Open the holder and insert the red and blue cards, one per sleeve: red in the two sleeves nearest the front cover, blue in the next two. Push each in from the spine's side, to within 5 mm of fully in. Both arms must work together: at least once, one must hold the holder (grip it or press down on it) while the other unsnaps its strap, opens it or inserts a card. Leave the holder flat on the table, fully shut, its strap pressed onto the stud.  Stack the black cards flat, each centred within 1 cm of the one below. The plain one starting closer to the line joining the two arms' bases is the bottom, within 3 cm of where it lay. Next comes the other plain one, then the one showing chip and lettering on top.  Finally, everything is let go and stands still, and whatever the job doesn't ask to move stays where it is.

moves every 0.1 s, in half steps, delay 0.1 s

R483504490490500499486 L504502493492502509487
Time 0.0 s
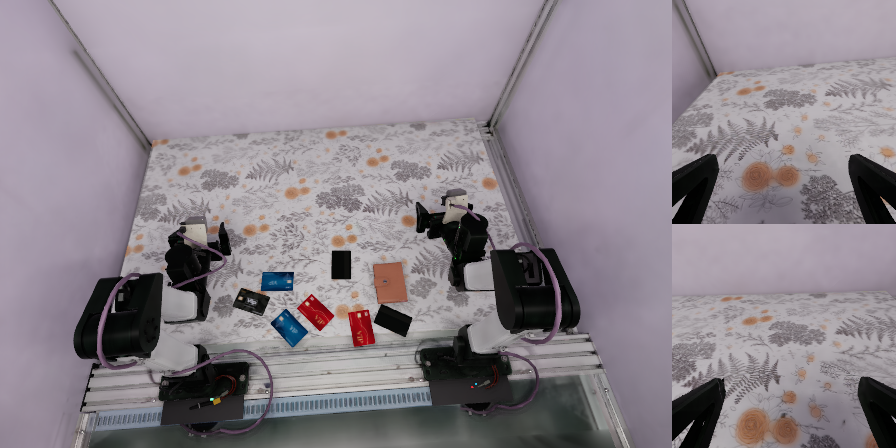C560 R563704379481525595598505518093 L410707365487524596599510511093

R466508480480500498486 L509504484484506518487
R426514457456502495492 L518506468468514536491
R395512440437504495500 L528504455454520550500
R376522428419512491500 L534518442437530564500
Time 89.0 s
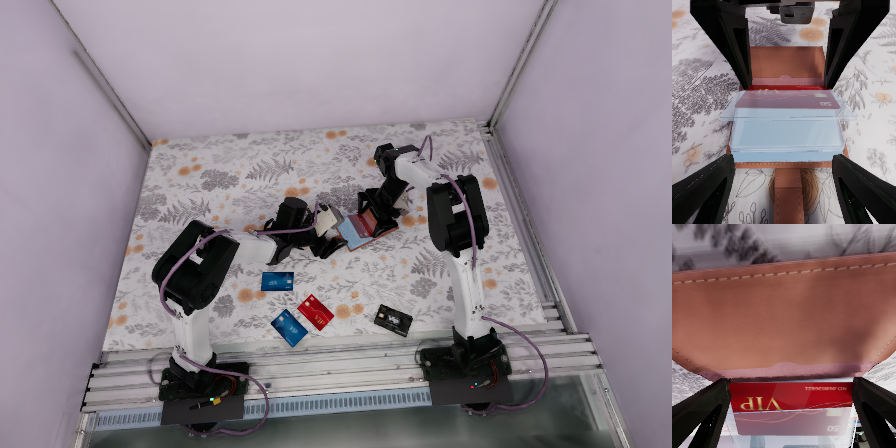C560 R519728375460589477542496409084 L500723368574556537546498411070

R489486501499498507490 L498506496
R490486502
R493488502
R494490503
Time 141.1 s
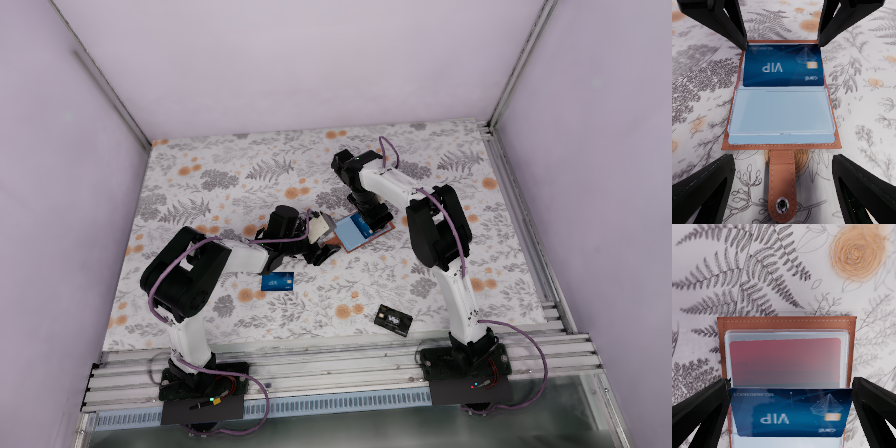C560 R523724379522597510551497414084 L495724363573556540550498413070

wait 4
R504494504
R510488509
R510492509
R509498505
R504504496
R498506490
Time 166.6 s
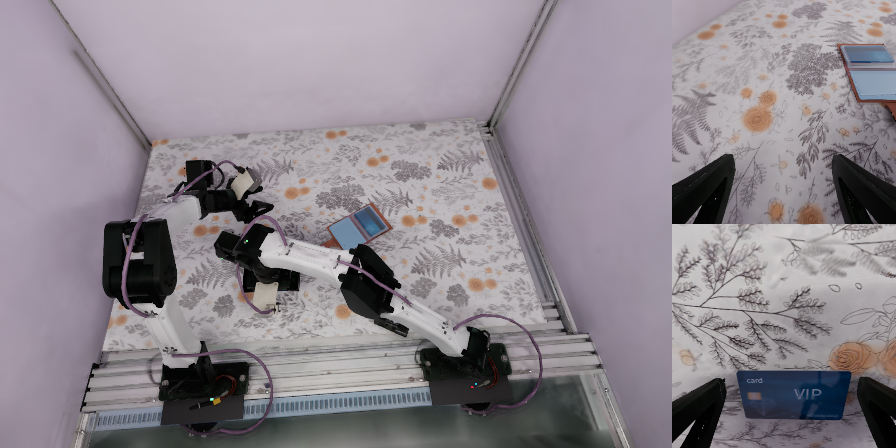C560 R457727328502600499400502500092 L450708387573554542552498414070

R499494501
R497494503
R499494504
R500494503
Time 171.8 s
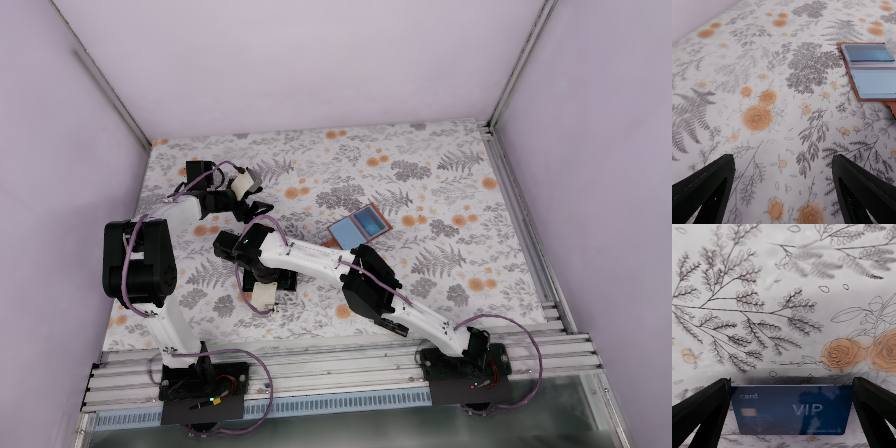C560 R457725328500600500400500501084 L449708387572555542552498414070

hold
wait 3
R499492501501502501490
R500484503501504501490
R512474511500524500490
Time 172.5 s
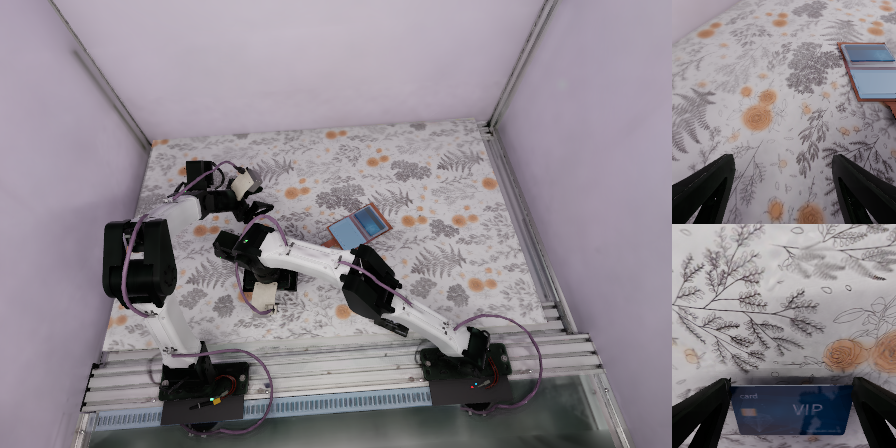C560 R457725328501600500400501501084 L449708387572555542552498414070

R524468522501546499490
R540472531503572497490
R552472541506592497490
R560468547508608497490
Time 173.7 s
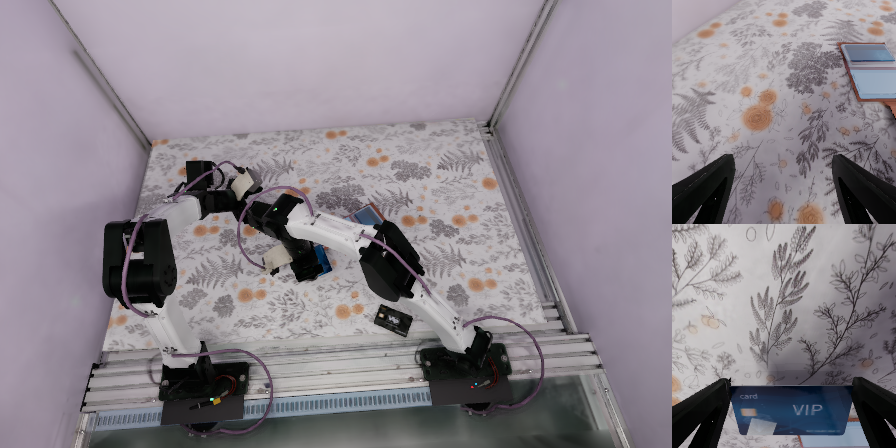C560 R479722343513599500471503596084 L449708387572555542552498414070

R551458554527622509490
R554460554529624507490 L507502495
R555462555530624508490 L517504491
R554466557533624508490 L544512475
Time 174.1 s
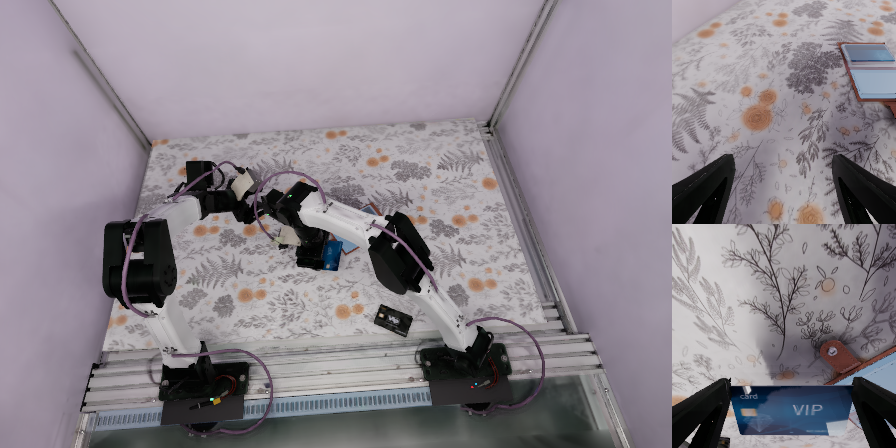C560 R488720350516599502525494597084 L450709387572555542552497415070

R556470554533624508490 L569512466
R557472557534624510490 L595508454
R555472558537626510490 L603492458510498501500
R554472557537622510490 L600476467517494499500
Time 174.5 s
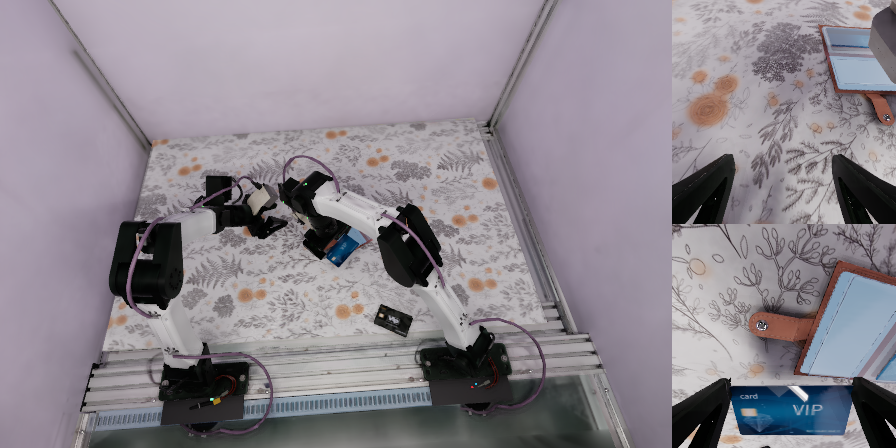C560 R497720357519598502572484567084 L461718377573558536550491414070

R552472556539618508490 L599472474520492499500
R554472554540618509490 L598478475518490498500
R557472557541620508490 L599482474517490499500
R560472559543622509490 L592482479517490496500
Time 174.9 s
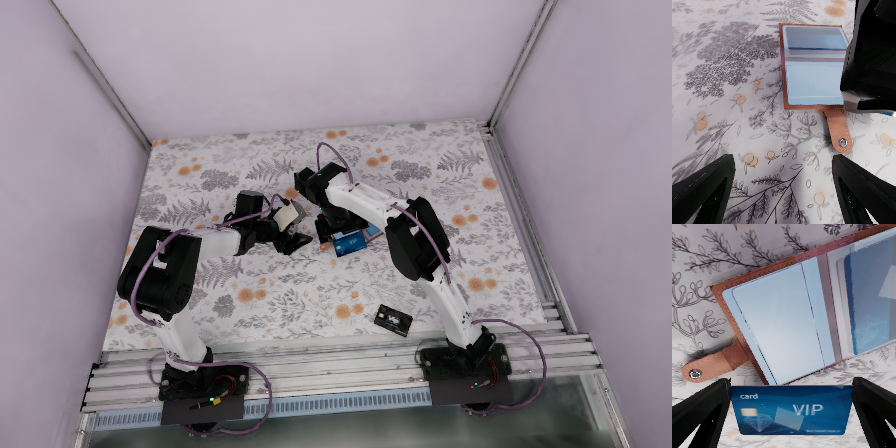C560 R505721364522598503596478518084 L478722367572559535548493413070

R560472562546622509490 L586480483517488496500
R561474561546622509490 L562486497515488495500
R561472558549622509490 L544498505513488495500
R556472554546614509490 L520504513511490497500
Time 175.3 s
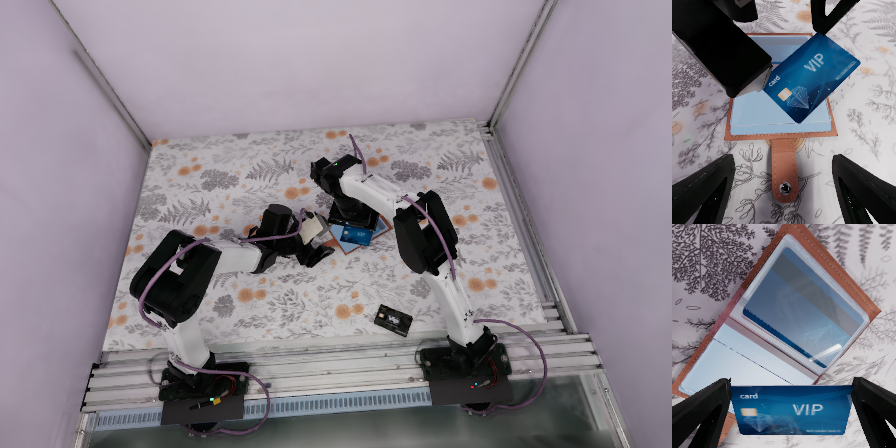C560 R514721371523597505590480462084 L492723361573558537548496412070

R552474550544606508490 L506510517507490498500
R534484539539584508490 L498502517507492498500
R521494527533564505490 L501490517508494497500
R508498515526540504490 L501488514508496497500
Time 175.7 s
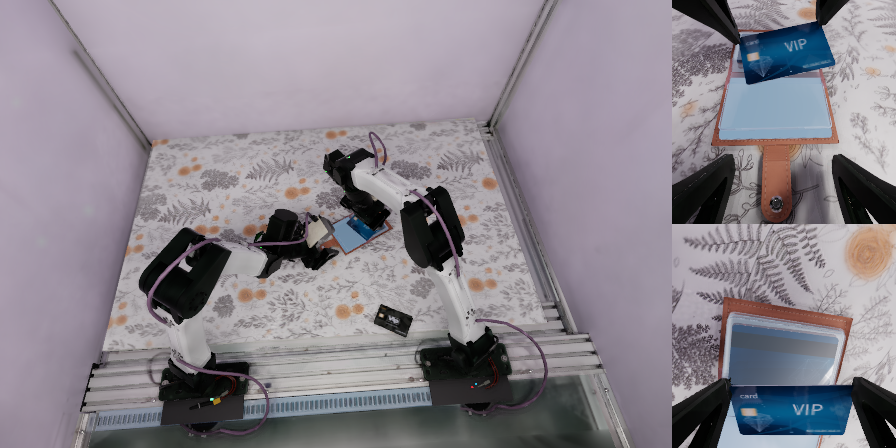C560 R521722377525597508564490423084 L493726361572558539550496414070

R502496513520526502490 L501488511507496498500
R502490513518516501490 L501490511506498500500
R502484513516510501490 L499492510506498500500
R503484508514506499490 L500492508
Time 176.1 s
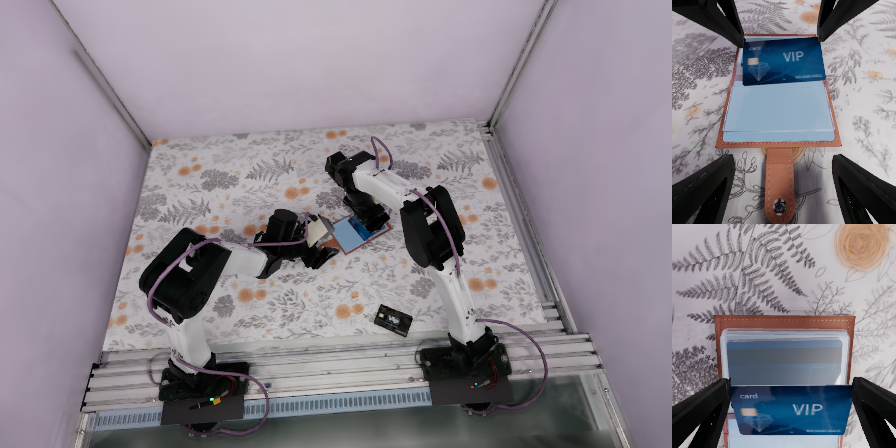C560 R521724378525596509554494416084 L493725361572557541551497414070

R505484507511506499490 L502492507
R506484505511506499490 L502494504
R505482507511504499490 L500496503
R503482506511504499490 L500496503
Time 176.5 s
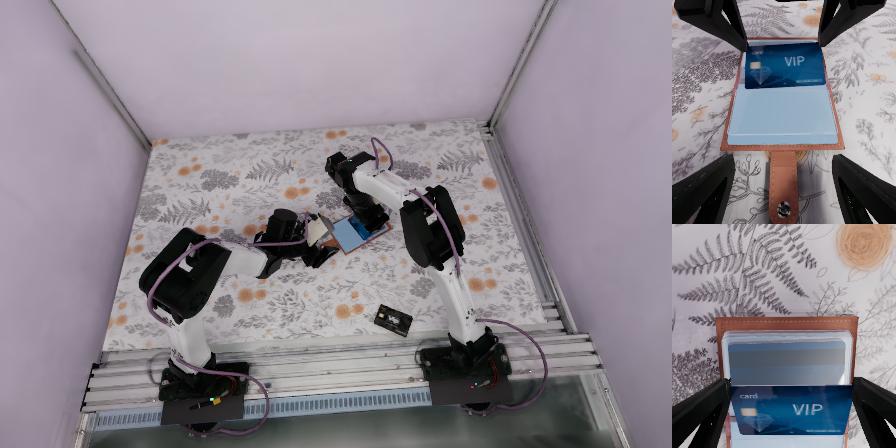C560 R521725378525596510553495415084 L493725362571556542552498414070

R502482507508502500490
R499484504507502501490
R497490503
R497496500
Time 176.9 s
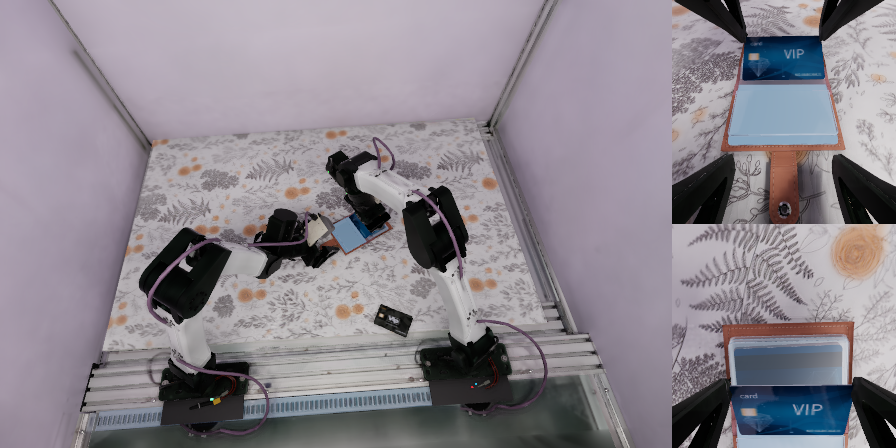C560 R522722379526596513551498414084 L493725362571556542552498414070

hold
R497504497
R497504497
R497504497
R499504499
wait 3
R497506497
R494510495499504499490
R493512493
R491514495
R494512497
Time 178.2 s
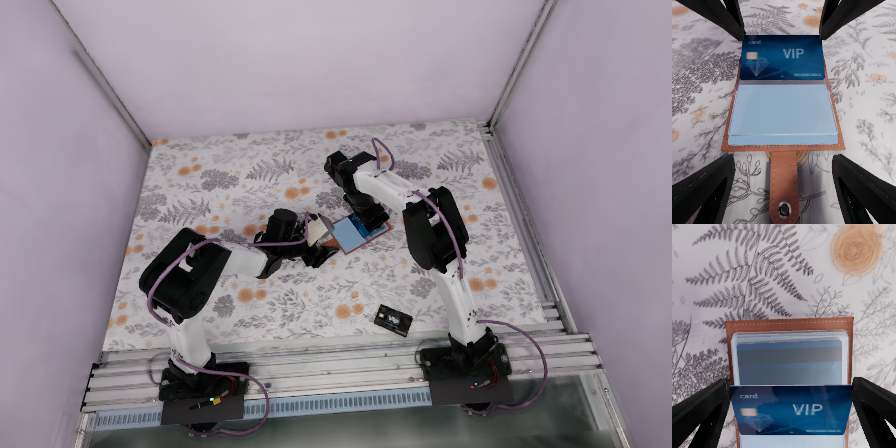C560 R521722378526596514551499414084 L493725362571556542552499414070

R497512500
R500512500
R500512500
R500512500
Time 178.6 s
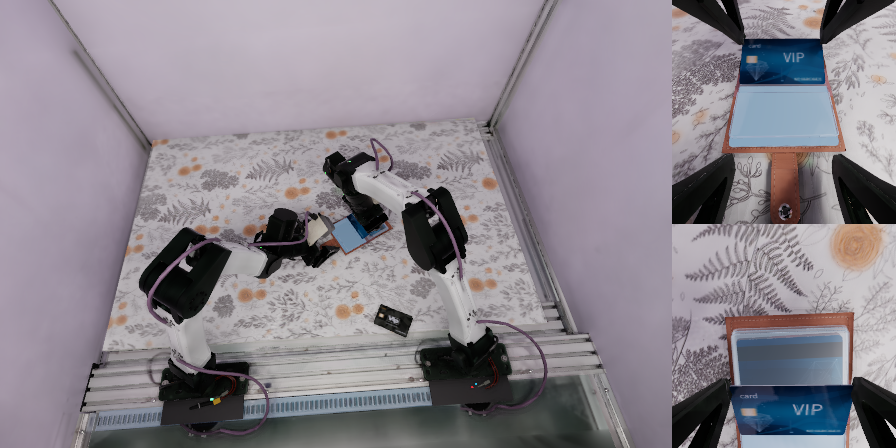C560 R521722378526596514550499414084 L494724363571556542552499414070

R500512500
R500512500
R500510500
R499506501
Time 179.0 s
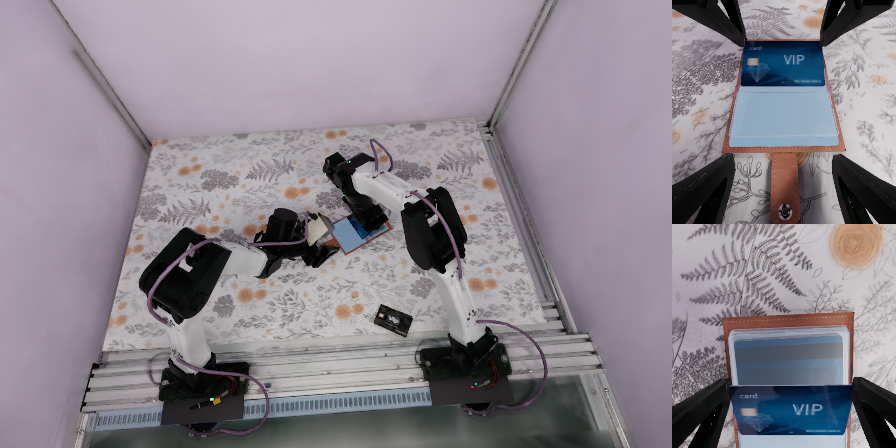C560 R521723378526596513550499413084 L494724363571556542552499414070

hold
R497496503
hold
hold
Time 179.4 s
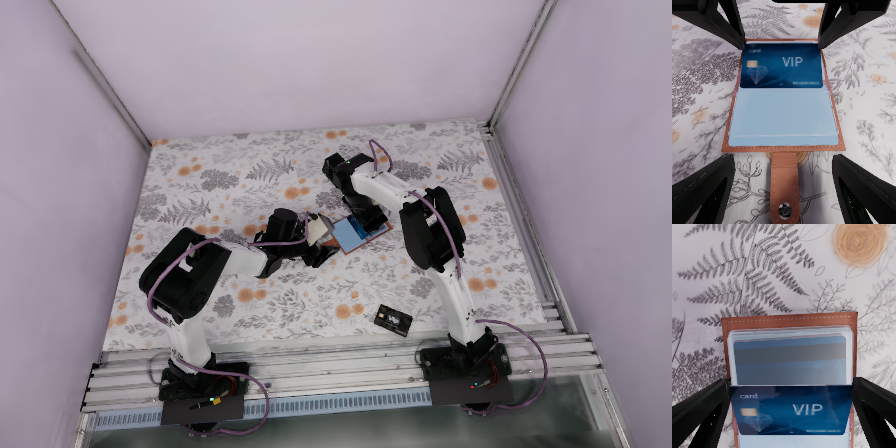C560 R520723378526596513550499413084 L493724362571556542552499414070

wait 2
R501502499
R501506499
R501508499
R501510499
R501510499
R501512499
R501512499
R501514499
R501514499
R501514499
R503514497
R503514497
R503512497
R503510497
R503506497
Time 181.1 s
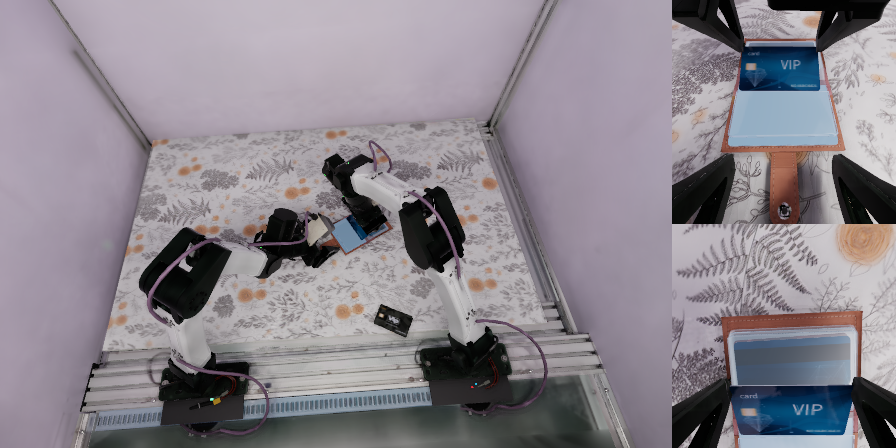C560 R520725379526596514550499413084 L493724362571556542552498414070

R503504497
R503504497
R504504496
R504504496
R503502497
R503502497
R503502497
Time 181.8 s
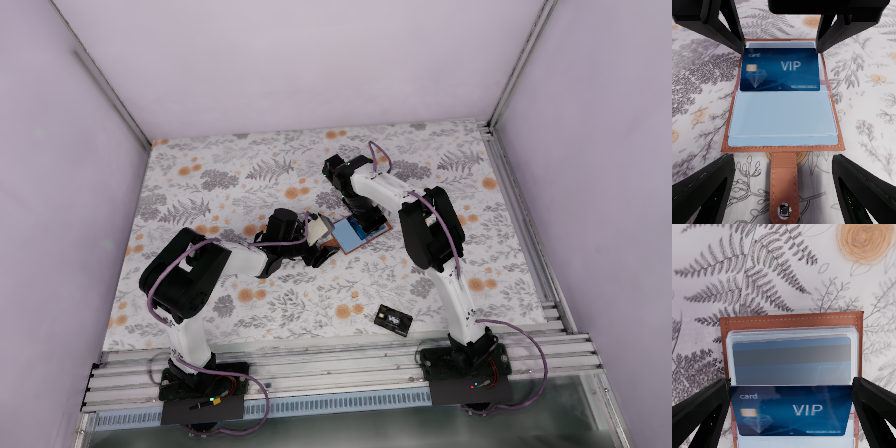C560 R520725379526596514550499413084 L494724362571556542552499414070

L509504505
L515510511
L520516513
L519528515
R497500494 L514544505494498503500
R492500490500500497490 L510548504494496503500
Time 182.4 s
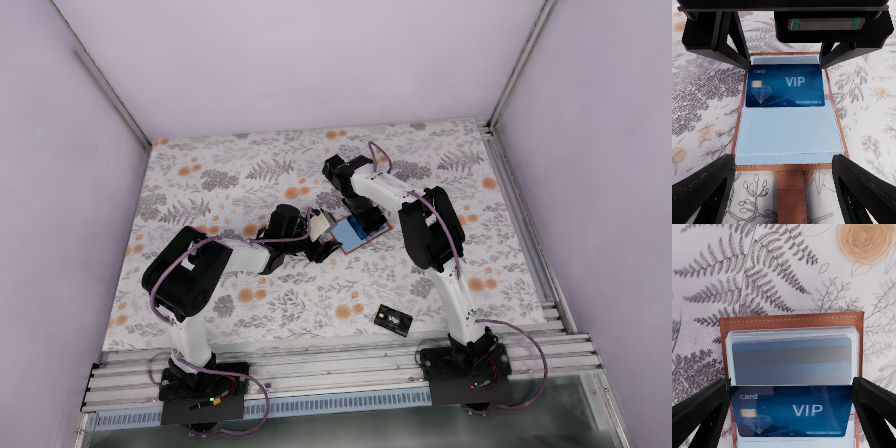C560 R520725379526596514550499413084 L496723365572554543551500414070

R485502487500500500490 L504540504
R479502484497500503490 L503530506
R473506479493498510490 L502522507
R466508475487498518490 L502520507
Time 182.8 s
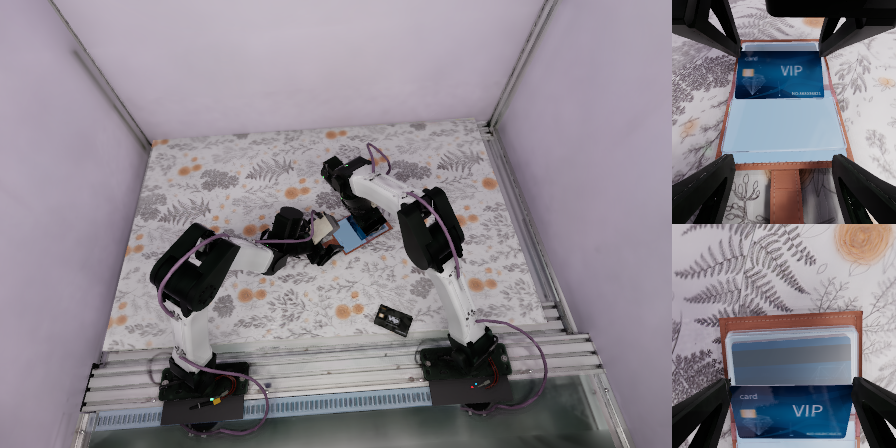C560 R520725378528595515549499413084 L497726365572556541550499414070

R459510471483498525490 L500520506
R452510467482498529490 L500522506
R449512467479498532490 L499522504
R447510466479498532490 L499520504
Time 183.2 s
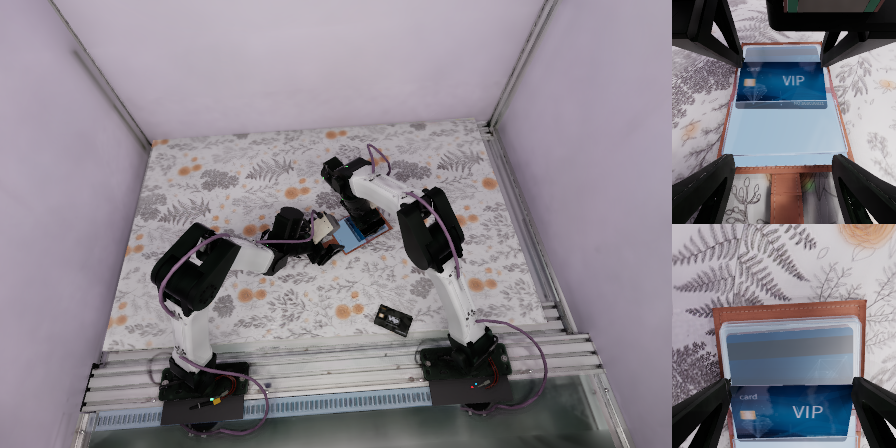C560 R519726377525596513549499413084 L497726365572555542551499414070

R446508467480496531490 L499510504
R448506469484496526490 L497508503
R452506470484496523490 L499508501
R453504471485496522490 L499508501
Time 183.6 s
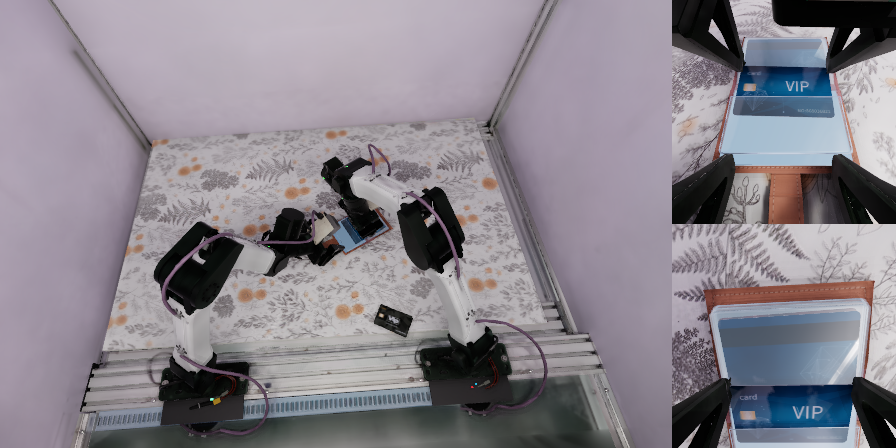C560 R516727376519598509548499412084 L497728365572555543552498415070

R458504472487496520490 L499508499
R464502478488496516490 L499508499
R472500483489498515490 L497500497
R477496487492498512490 L497494494
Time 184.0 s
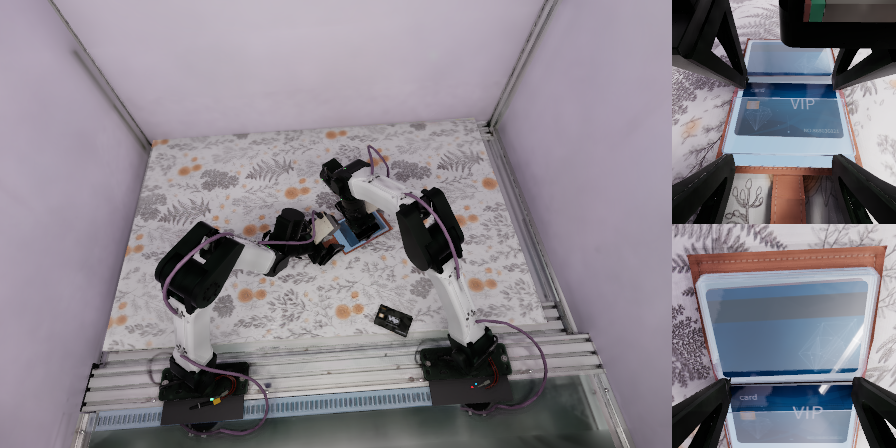C560 R513728373514599506549498413084 L497728366571555544553499415070

R481496491495498509490 L497488494
R486494495497498506490 L497488494
R490494496 L494484492
R491494498 L492478490
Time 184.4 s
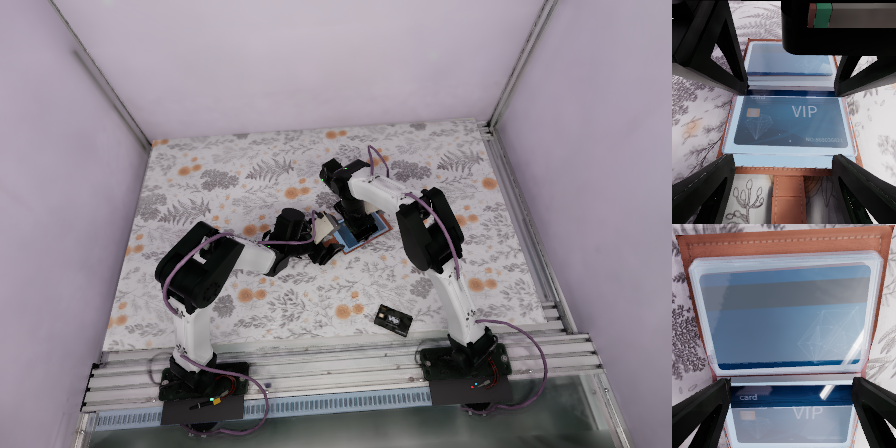C560 R512728372511599504549498413084 L497728366571555544553499415070

R493494499 L490476491
R493494499 L490476491
R494494500 L490476491
R499496501 L491476492
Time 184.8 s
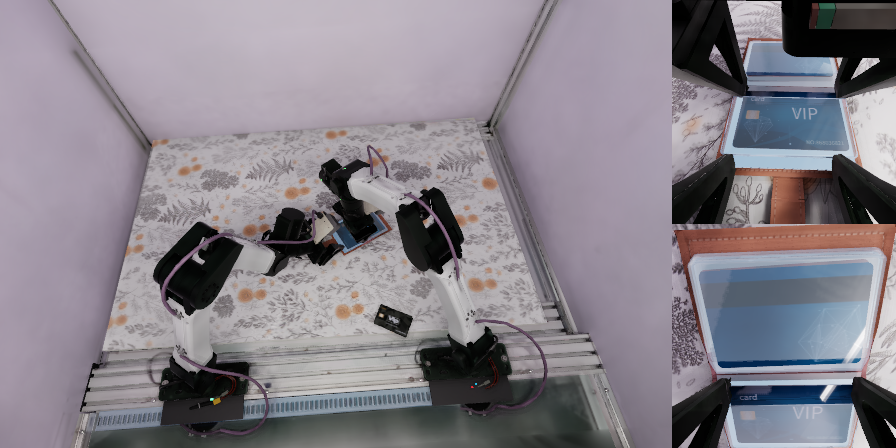C560 R511728372510599503549498413084 L497728366571556543553499415070

R500496503 L493476493
R500496506 L494476492
R502496504 L494476492
R503496506 L495478493
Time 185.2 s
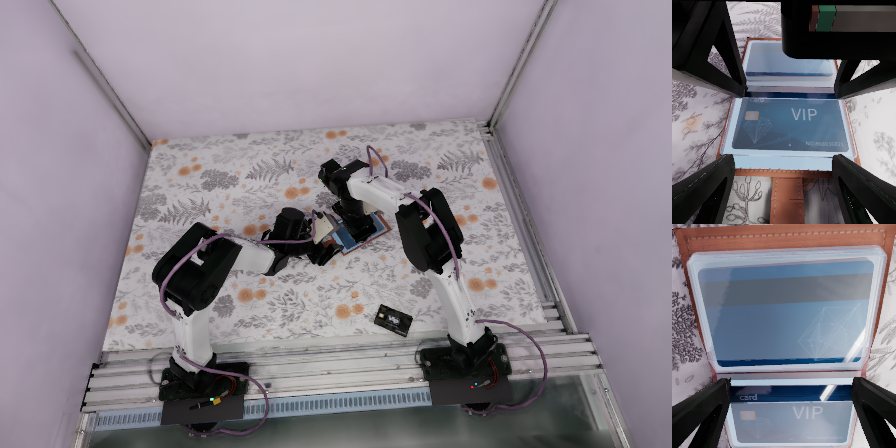C560 R510728371509600502549498413084 L496727365571556543553498415070

R505498507 L497488494
R509498508 L497502492
R509498508 L498512490
R509498508 L498512490
